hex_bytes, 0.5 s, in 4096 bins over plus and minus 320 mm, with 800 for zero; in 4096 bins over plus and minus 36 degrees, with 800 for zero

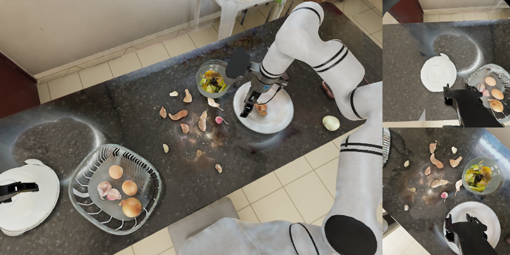R 188 574 294, -3 100 0, 34 1 94, 54. L -438 502 11, -7 100 5, 92 4 40, 61. Camera 645, 0 93 36, 100 0 0

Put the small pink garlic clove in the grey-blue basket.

98B6FB8737E07B3B2C309800800800800800800000
